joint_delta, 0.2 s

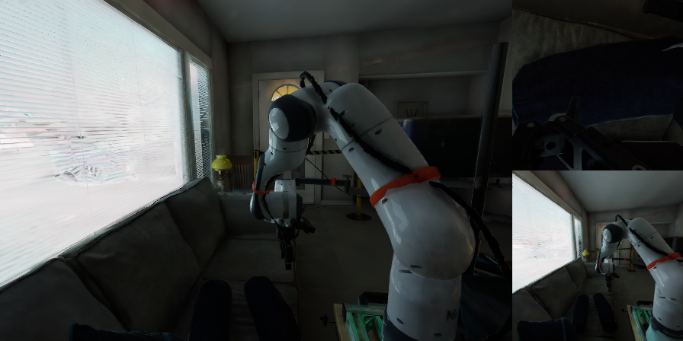R joints -26 36 -31 -124 37 150 -99, 274 -465 457, -1 2 -100, -23 97 2, 88. Camera 235 463 991, 16 -97 -16, -99 -16 -3

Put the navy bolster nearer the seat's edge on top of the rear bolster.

R475517520519516513472500
